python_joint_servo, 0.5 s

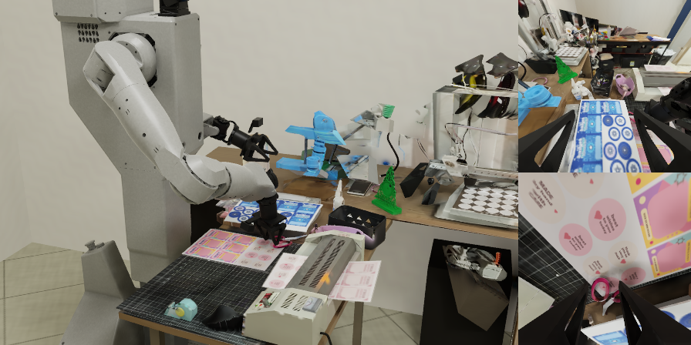R joints -55 -26 102 98 83 53 42, 383 61 35, 7 10 -99, -84 54 0, 46. L joints -52 4 4 -143 6 22 1, 319 240 264, 93 -3 -37, -3 -100 1, 89. Camera 955 -1659 933, -32 88 -34, 94 34 0
right.servo_j([-0.960, -0.457, 1.788, 1.718, 1.443, 0.924, 0.735])
right.gripper.move(0.046)
left.servo_j([-0.914, 0.073, 0.076, -2.495, 0.108, 0.393, 0.014])
left.gripper.move(0.089)

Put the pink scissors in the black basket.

right.servo_j([-0.955, -0.412, 1.797, 1.637, 1.493, 0.908, 0.674])
right.gripper.move(0.047)
